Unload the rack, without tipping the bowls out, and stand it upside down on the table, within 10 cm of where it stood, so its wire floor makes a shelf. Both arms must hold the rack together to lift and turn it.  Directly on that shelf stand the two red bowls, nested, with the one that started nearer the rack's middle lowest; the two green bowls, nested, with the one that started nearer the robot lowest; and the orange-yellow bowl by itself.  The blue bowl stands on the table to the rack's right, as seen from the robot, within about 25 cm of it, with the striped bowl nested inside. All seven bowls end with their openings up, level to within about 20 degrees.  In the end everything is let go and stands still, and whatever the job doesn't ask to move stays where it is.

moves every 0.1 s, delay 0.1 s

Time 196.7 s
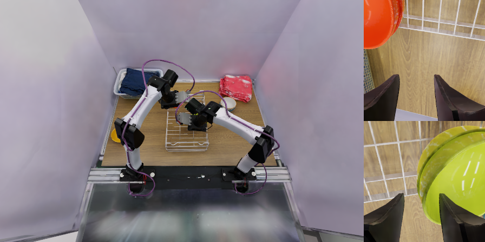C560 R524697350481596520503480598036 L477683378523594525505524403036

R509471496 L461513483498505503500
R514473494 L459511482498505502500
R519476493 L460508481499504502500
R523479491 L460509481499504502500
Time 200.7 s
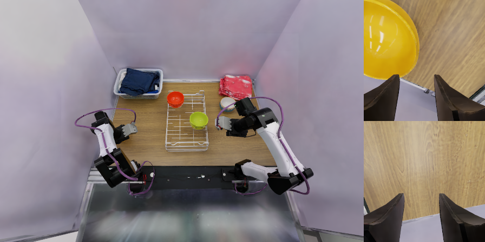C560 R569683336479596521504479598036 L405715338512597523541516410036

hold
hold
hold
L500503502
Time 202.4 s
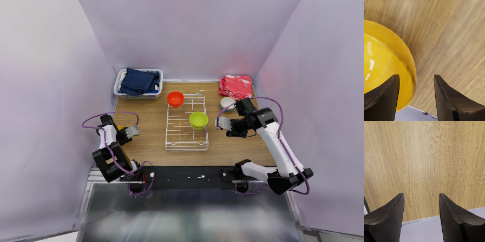C560 R569683336479596520503480598036 L406726340513597522541515410036

L501502504
L500501503
L501501502
hold
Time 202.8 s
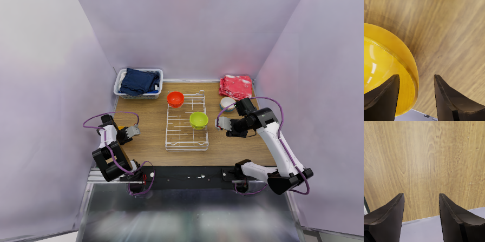C560 R569683336479596520503480598036 L406727341513597523541515410036

hold
hold
hold
hold
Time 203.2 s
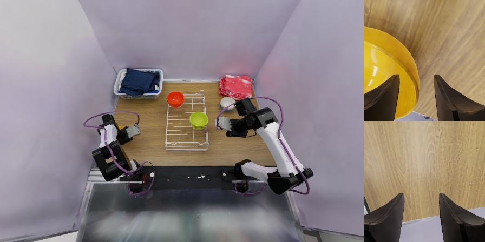C560 R569683336479596520503480598036 L407727341513597523542515410036

hold
hold
L499500499500501500464
L499500499500501500464
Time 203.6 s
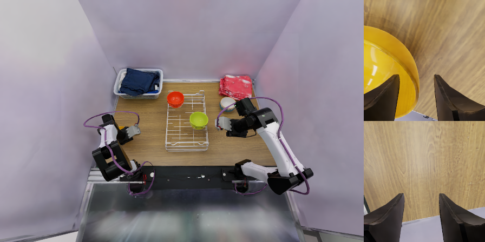C560 R569683336479596520503480598036 L407727341513597522542515411030

L500500500500501500478
L501500499500501500495
L501500499500501500495
L500500499500501500495
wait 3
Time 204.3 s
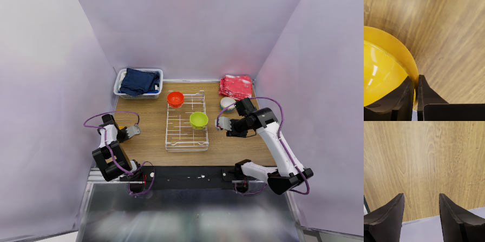C560 R569683336479596520503480598036 L406727341512597522542515410006

hold
L501498499
L501495499
L501488499
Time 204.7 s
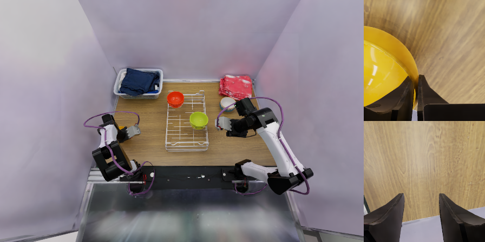C560 R569683336479596520503480598036 L406727341512597522541515410006

L501480501
L505467501
L507455504
L514442507503499501495
L521437506503498501495
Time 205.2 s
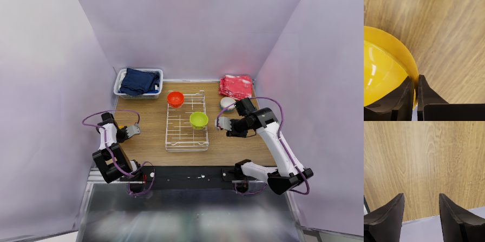C560 R569683336479596520503480598036 L409719341514597521539514409006

L531436502502497500495
L537437498500496500495
L544445496499496500495
L547452495499497500495
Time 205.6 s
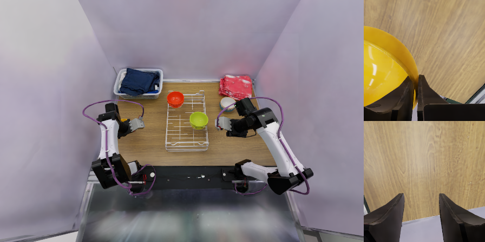C560 R569683336479596520503480598036 L419704343514597522535516408006

L547467494499497500495
L544476495500497500495
L538481498501496500495
L538483502503497500495
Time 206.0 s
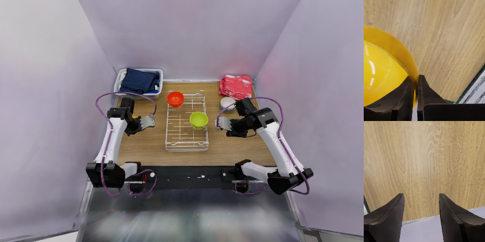C560 R569683336479596520503480598036 L435696342516597517528512405006

L539484505504497500495
L542487507504499500495
L543488509504499500495
L544488512505499499495
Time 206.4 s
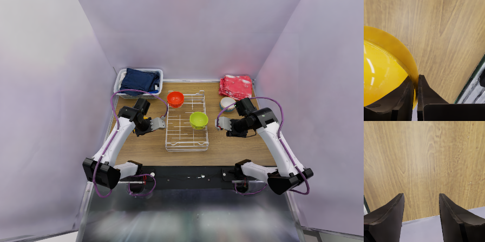C560 R569683336479596520503480598036 L450695339515598513521510403006

L545487514507499498495
L547487516508499498495
L549487516508500497495
L550486517507500497495
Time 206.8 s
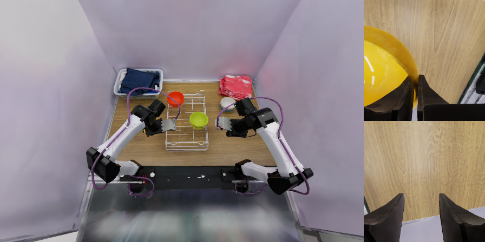C560 R569683336479596520503480598036 L461695339515598512515510402006

L551487517507500496495
L551487516507500496495
L550488515507501495495
L547491514507501495495
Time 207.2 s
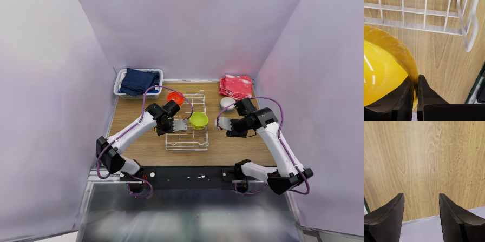C560 R569683336479596520503480598036 L476695340515598511508510401006

L542494514507500495495
L536495514507500495495
L526493513506498495495
L521494514506498495495
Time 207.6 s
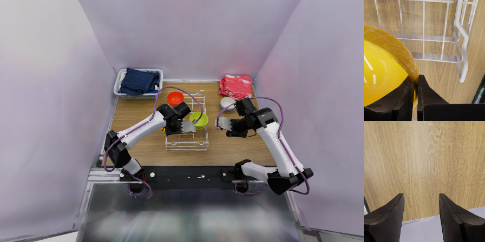C560 R569683336479596520503480598036 L487697341515598510503510401006

L517496513507497495495
L517498513507498495495
L517499512506498495495
L513502510505498496495
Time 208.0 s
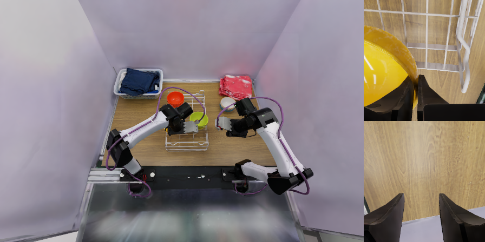C560 R569683336479596520503480598036 L489698342516598512503511401006

L509505509504497497495
L508506508504497497495
L508504508504497497495
L508502508504497496495
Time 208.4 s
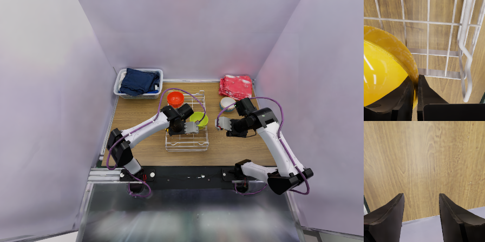C560 R569683336479596520503480598036 L490700342517598512503512401006

L508500508504497496495
L508499508504498497495
L507498507504497497495
L506497507504497497495
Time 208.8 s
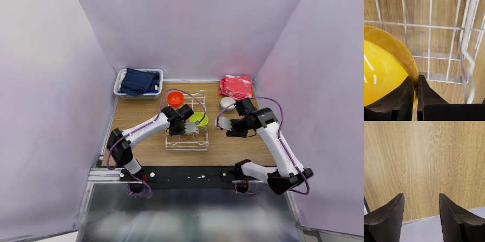C560 R569683336479596520503480598036 L490702343517598513503512401006

L506497506504498497495
L506497506503498497495
L505497505503498497495
L504497504502498498495
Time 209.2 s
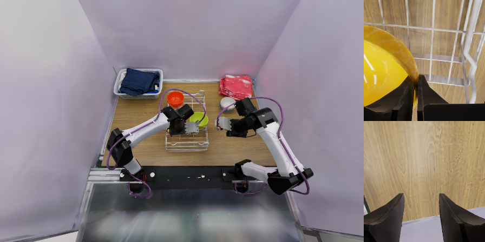C560 R569683336479596520503480598036 L491702343518597514504514401006

L503497503
L501497502
L501498501
L501498501
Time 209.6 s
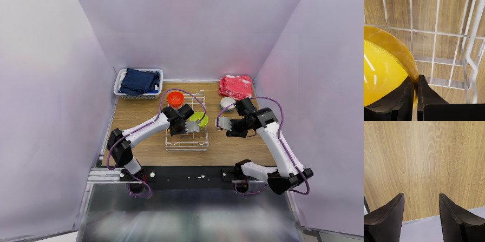C560 R569683336479596520503480598036 L491702344519597515506514401006

L501498501
L501498501
L501498501
L500498501
L501498501
L501498501
L501498501
L501498501
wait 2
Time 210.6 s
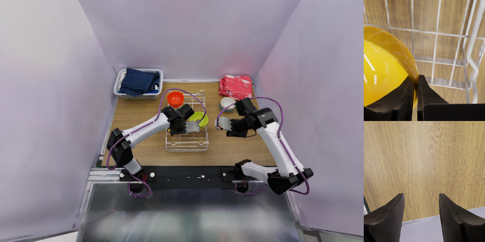C560 R569683336479596520503480598036 L492701344519597516506515401006

hold
hold
hold
L499500499500501500529
L499500499500501500529
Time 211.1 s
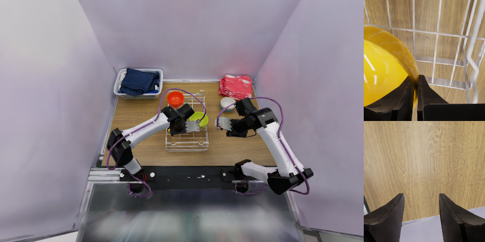C560 R569683336479596520503480598036 L492701344519597516506515401007

L499500499500501500525
hold
hold
hold
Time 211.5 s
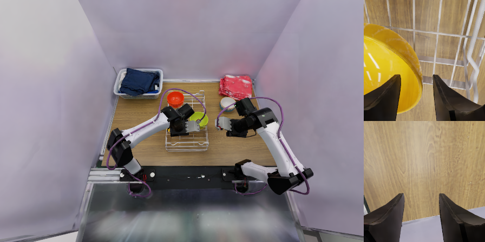C560 R569683336479596520503480598036 L492701344519597516506515401034

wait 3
L499499499
L498497499
L498489498
L497482498
L494468496
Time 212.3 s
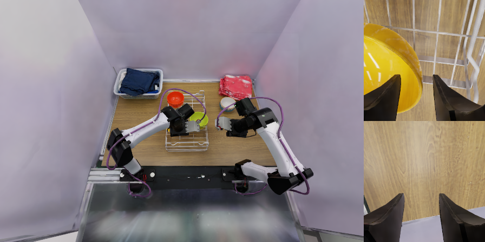C560 R569683336479596520503480598036 L492700344519597516505515401034

L491458495
L476458490
L462463485
L450477481497499503500
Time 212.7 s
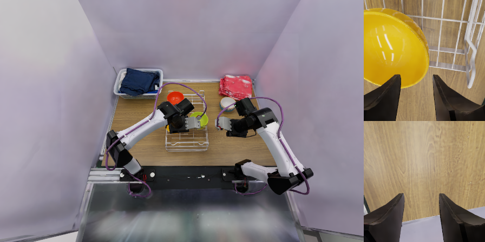C560 R569683336479596520503480598036 L490689344522596518505518402034

L445486483497499503500
L448496484496499503500
L449505482495501503500
L452507483495501503500
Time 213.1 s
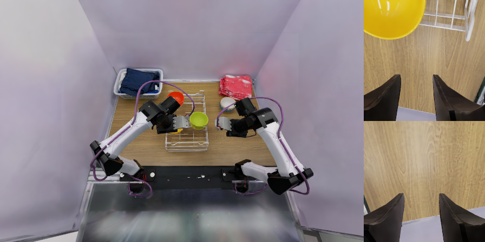C560 R569683336479596520503480598036 L475682340521595521507520402034

L454506483496502502500
L469505487496502502500
L473506488497503501500
L477507489496503501500
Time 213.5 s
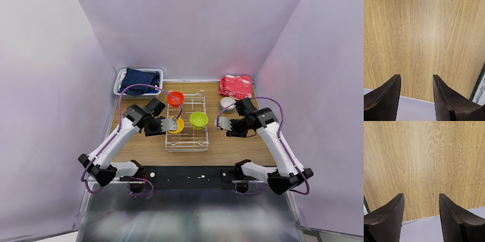C560 R569683336479596520503480598036 L462681337521595523507522403034

L475509489496501500500
L478506489497501500500
L483506490497502500500
L488507491497502500500
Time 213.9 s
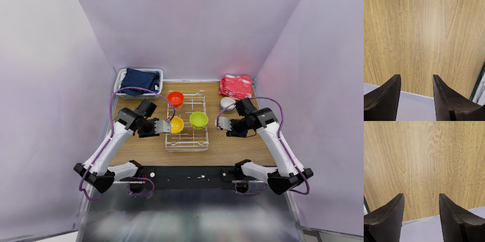C560 R569683336479596520503480598036 L455681335521595524507523403034

L490508493496502500500
L491508493496501500500
L491508493496501499500
L491508493497500499500
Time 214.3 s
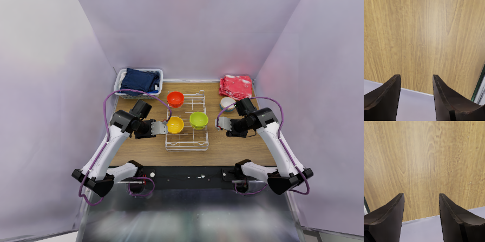C560 R569683336479596520503480598036 L451681334522594526506525403034

L491508493497500499500
L495507494496501499500
L498507495495501499500
L501508496494501500500
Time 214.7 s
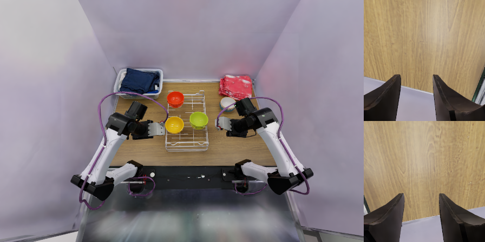C560 R569683336479596520503480598036 L449680333522593528506527404034

L501508496494500500500
L501508496495499500500
L501508497495499500500
L501508497495499500500
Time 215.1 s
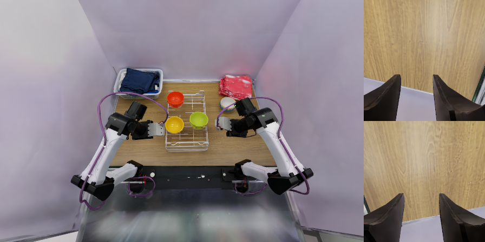C560 R569683336479596520503480598036 L449681333523594527505527404034

L501506498496499500500
L500503498
L500502499
hold
